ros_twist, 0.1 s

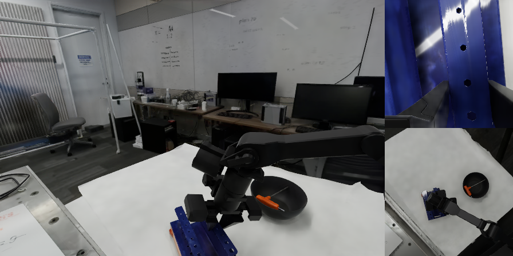R 498 235 77, 28 13 -95, -45 -86 -25, 25. Camera 250 522 475, 71 -63 -32, -67 -74 -3

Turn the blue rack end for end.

twist: {linear: {x: -0.020, y: 0.021, z: 0.002}, angular: {x: 0.15, y: 0.13, z: -0.73}}
gripper: {position: 0.024}
